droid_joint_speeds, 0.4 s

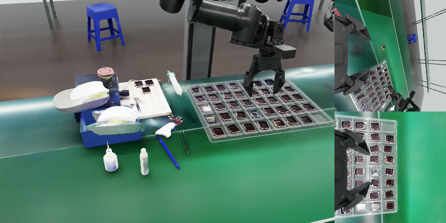R joints -70 -14 100 -91 -141 3 -73, 395 58 78, 20 0 -98, -2 -100 0, 92. L joints 33 9 61 -139 0 45 -76, 267 459 247, 76 -28 -59, -36 -93 -2, 92. Camera 1150 -482 650, -78 18 -60, 22 98 0

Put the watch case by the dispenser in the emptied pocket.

[0.00, 0.00, 0.00, 0.00, 0.00, 0.00, 0.00, 0.00, 0.00, 0.00, 0.00, 0.00, 0.00, 0.00, 0.00, 0.00]
